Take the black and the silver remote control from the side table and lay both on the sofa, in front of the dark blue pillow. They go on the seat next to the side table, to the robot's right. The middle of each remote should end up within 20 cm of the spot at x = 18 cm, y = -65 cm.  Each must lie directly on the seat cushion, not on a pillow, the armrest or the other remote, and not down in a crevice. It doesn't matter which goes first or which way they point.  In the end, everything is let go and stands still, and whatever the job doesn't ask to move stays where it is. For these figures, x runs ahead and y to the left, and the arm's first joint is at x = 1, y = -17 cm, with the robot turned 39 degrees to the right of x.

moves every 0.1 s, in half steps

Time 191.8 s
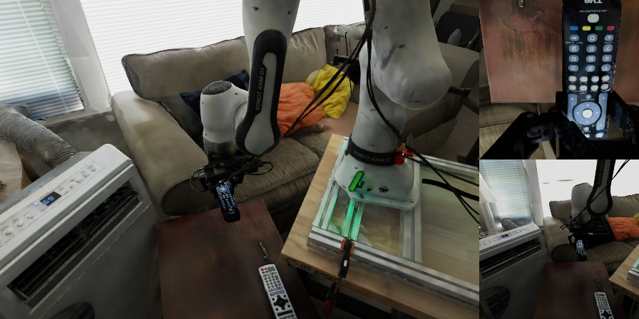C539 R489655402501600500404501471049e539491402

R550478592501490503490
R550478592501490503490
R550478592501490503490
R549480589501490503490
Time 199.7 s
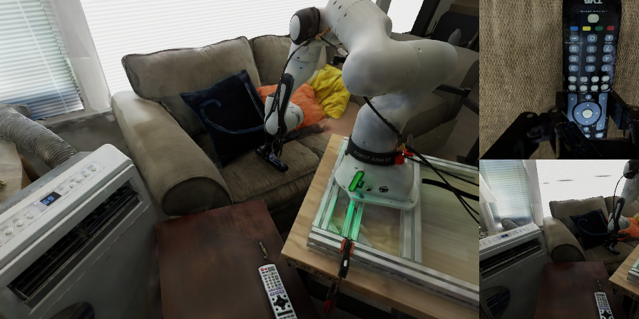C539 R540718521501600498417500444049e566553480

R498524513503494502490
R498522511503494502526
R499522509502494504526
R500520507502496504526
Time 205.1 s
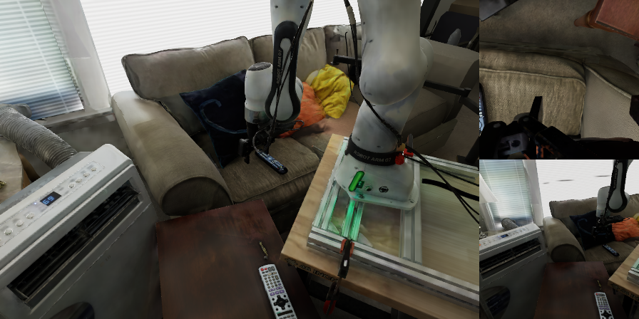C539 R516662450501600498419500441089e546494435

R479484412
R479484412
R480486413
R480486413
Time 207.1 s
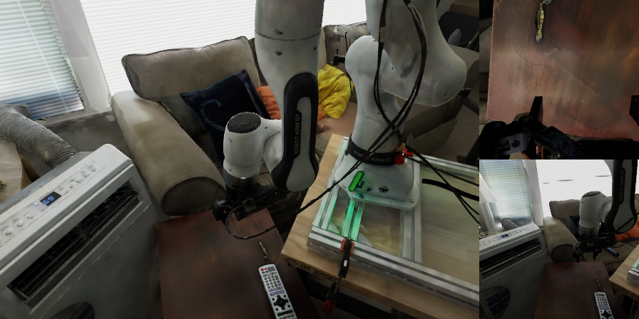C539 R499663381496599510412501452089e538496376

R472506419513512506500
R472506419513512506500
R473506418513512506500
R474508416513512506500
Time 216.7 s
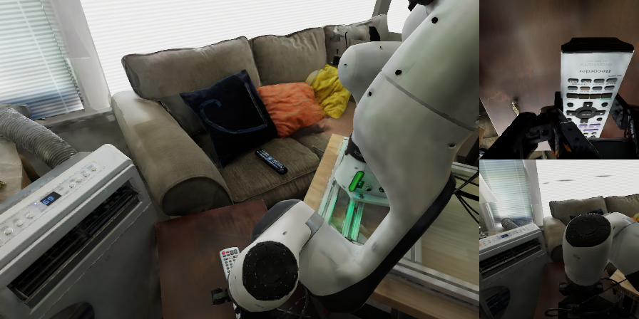C539 R501662328491593536403500474051e571509337

hold
hold
hold
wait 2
R486494522
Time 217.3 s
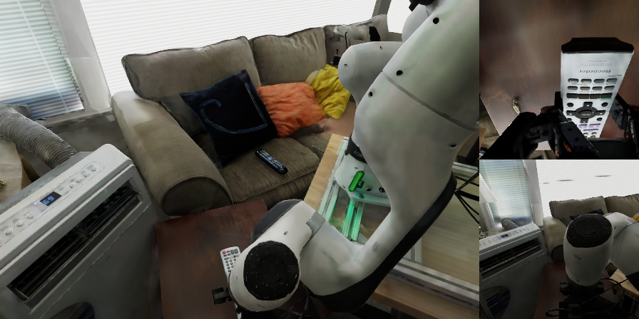C539 R501662328491593537403500474051e571509337

R473488542
R463482564
R458478578
R462478583
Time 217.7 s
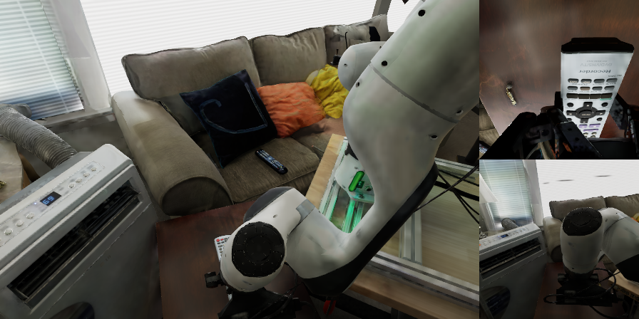C539 R496659338490592538403500475051e569507338

R467480586
R476482587
R484484587
R490488589
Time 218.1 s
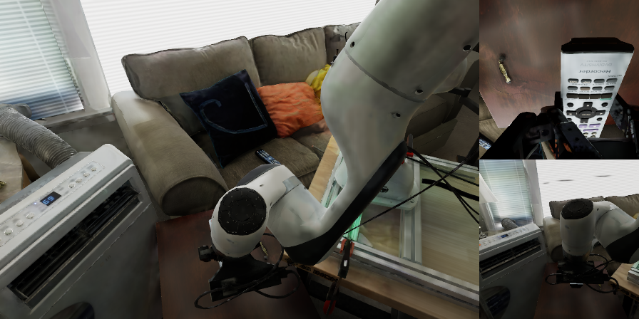C539 R492657352490592538403500475051e566504342

R495490588
R501492589496496499490
R503492590496496499490
R507494591496496499490
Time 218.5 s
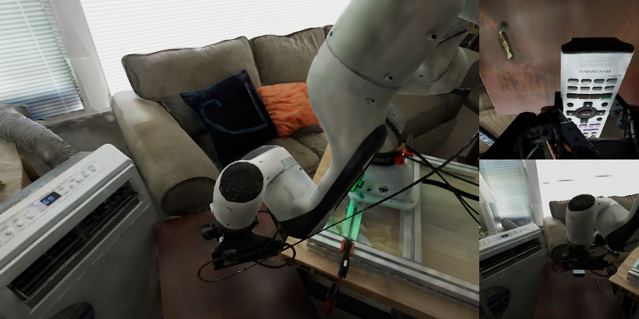C539 R492656364490592538403500475051e563502345

R510494590494496498490
R511496589494496498490
R514496588494496498490
R514496588493496500490
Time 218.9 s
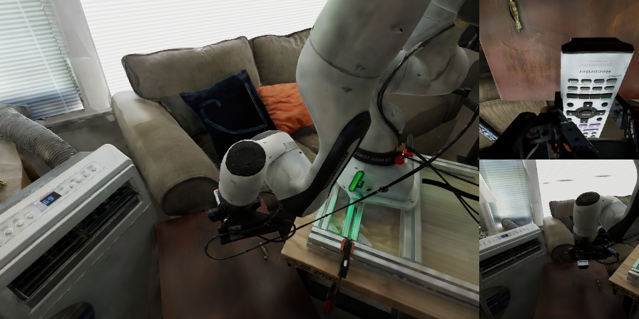C539 R494656380490592538404501473051e559500349

R514496588494496501490
R514496588494496501490
R514496588494496501490
R511496589494496501490
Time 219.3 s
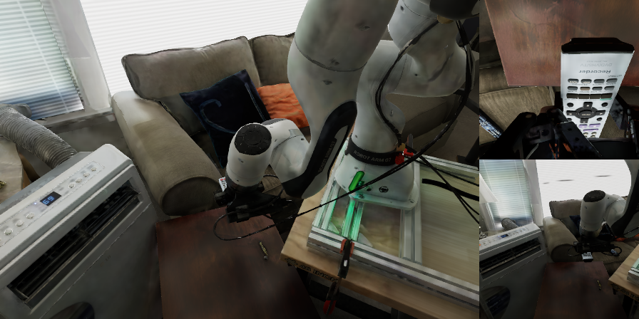C539 R498656394490592537404501472051e554499354

R510496590494496501490
R510496590494496501490
R510496590494496501490
R507498591494496501490
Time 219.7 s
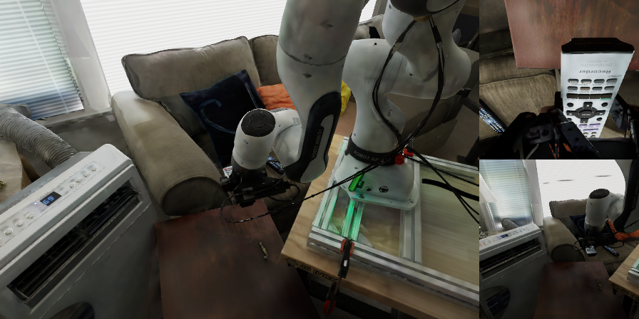C539 R501656406490593536405501470051e548499358

R507498591494496501490
R508498594494496501490
R507500595
R507502598497496501490
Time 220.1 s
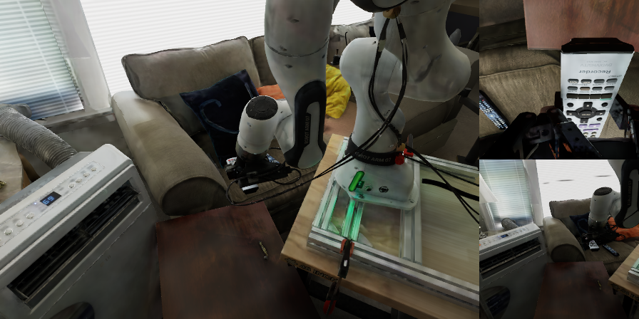C539 R504656421490594534405501469051e540499368

R506504600499494502490
R507506603501494503490
R508510605501494503490
R509514606
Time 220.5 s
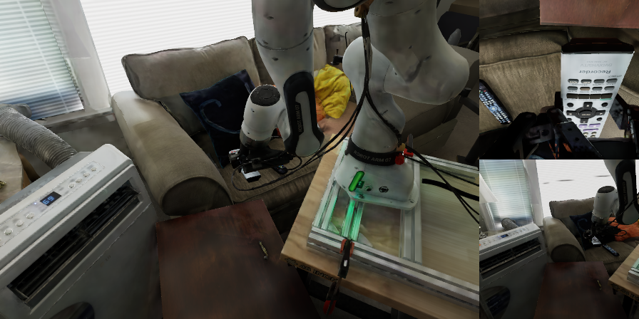C539 R507656434489594533405500468051e533501377

R511518608
R508522608502494501490
R503526609502494501490
R500534610502494501490
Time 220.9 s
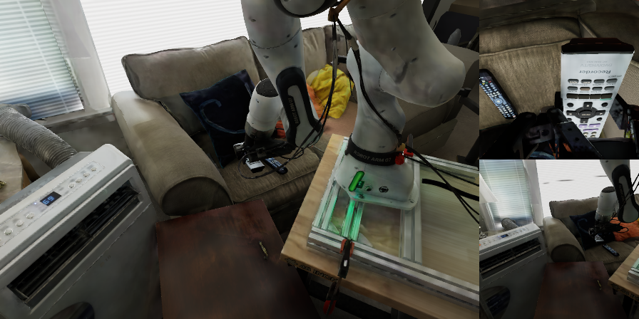C539 R510658447489594532406500467051e526505388

R500540610502494501490
R500550605502494501490
R501558601502494501490
R500566598502494501490
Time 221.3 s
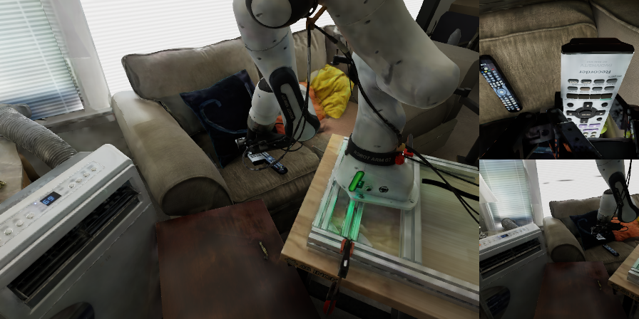C539 R513662461489594532406500466051e520511400

R500572595502494501490
R499576593502494501490
R498574594
R496576593
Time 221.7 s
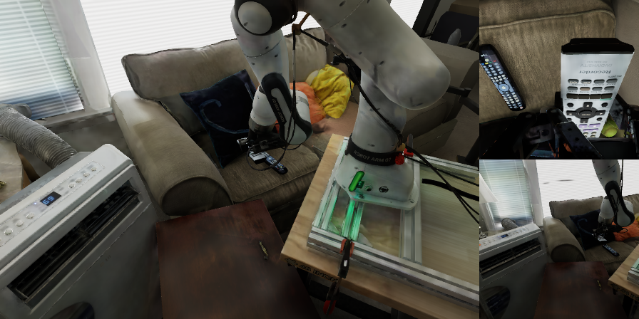C539 R514670473489594532407501464051e517519416

R496576590
R497584584
R498590580
R498598573
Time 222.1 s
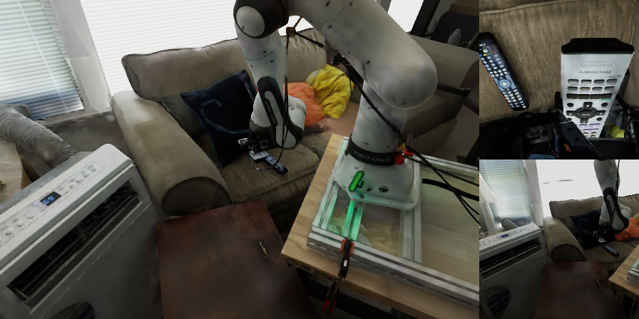C539 R515678483489594531407501463051e518525429

R498602568
R498608561
R497612555
R496618550
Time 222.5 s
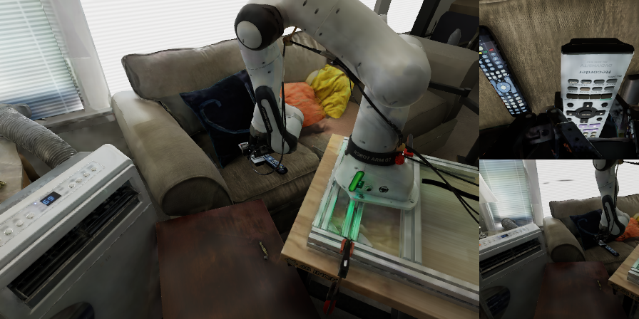C539 R516689491489594531407502463051e519535440

R496620546
R496624538
R497626534
R496620528
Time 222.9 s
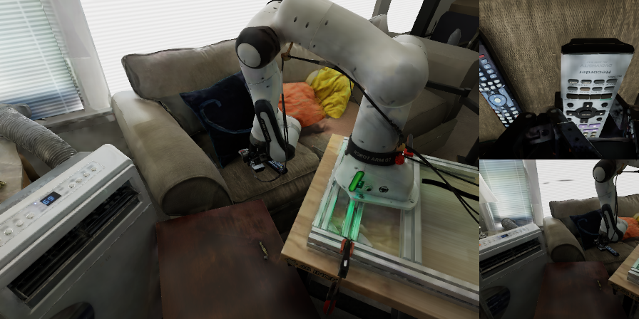C539 R517702496489594531407502462051e520548445

R496614524
R497602519501504506490
R497590515500504507490
R497572512498506506490e524568525
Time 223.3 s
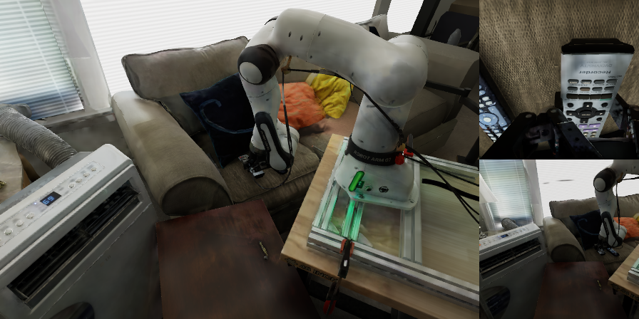C539 R517715499489594532408502461051e521560447

R496560509498506506490
R498544506499506504490
R499534504501506503490
R502530501
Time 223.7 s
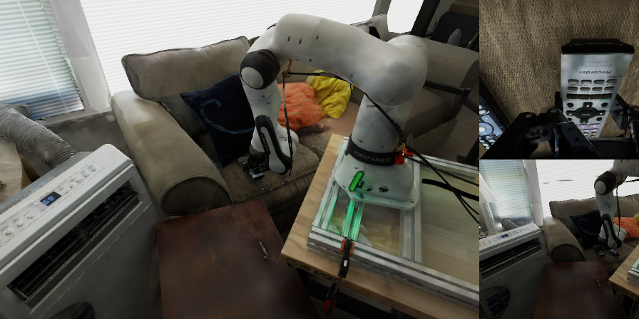C539 R516718500488594532408501461051e522564448

R503528499e513522513
R504526498499504502525e513520513
R504526498499504502525
R506522499499502502525
